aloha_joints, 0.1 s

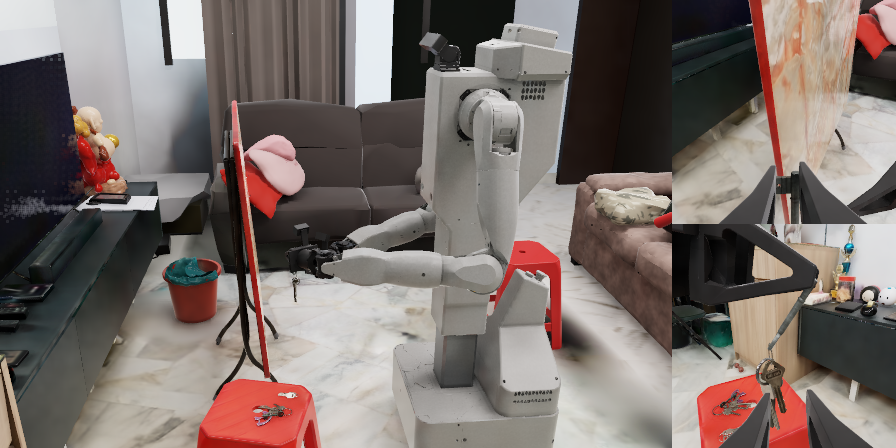R joints 4 -6 23 86 -5 13 25, 545 78 299, 67 74 6, 74 -67 1, 22. L joints 3 21 -8 -93 12 8 52, 594 118 369, 50 -85 -19, -86 -51 -1, 14. Torso joints -355. Base. Camera 602 1826 1092, -8 -94 -34, -100 9 0
[0.046, 0.359, -0.141, -1.617, 0.203, 0.145, 0.905, 0.16, 0.062, -0.100, 0.404, 1.493, -0.083, 0.227, 0.438, 0.25, -0.355, 0.000, 0.000, 0.000]

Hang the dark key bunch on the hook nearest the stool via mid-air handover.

[0.046, 0.359, -0.141, -1.617, 0.203, 0.145, 0.905, 0.09, 0.062, -0.100, 0.404, 1.493, -0.083, 0.227, 0.438, 0.25, -0.355, 0.000, 0.000, 0.000]
